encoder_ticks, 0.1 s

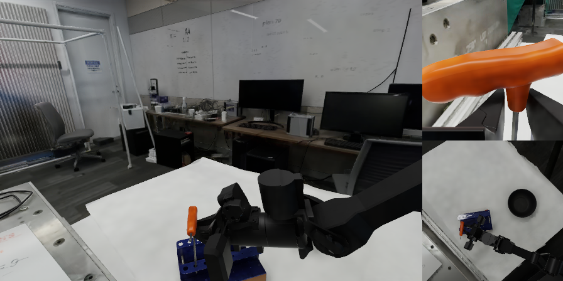R joints 32 125 80 32 1 5, 527 328 174, 84 50 -22, 50 -86 -8, 11. Camera 250 522 475, 71 -63 -32, -67 -74 -3
2415,3467,2957,2417,2064,2104,11

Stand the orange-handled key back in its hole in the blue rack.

2416,3472,2954,2426,2065,2104,0
